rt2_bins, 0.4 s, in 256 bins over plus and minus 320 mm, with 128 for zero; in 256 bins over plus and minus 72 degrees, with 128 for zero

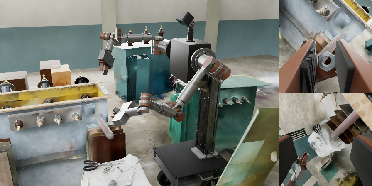R 594 -115 461, 40 47 -79, -59 -53 -61, 56. L 625 298 292, 37 -83 -41, -68 -54 49, 18. Camera 986 1739 978, -32 -88 -34, -94 34 0

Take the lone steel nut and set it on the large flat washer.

0 132 152 143 150 143 120 57 127 108 148 111 130 132 205
